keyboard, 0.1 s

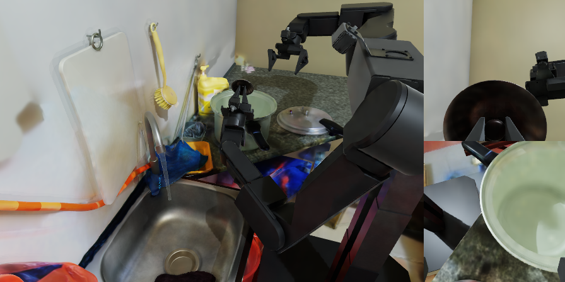R 266 384 1029, -36 68 -64, -83 8 55, 100. L 98 387 857, 19 -64 75, 97 0 -25, 15. Camera 656, 0 57 82, 100 0 0

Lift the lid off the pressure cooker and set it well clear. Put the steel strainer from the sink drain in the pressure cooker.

R> a7 r1 s4 q1 L> d1 w1 x15
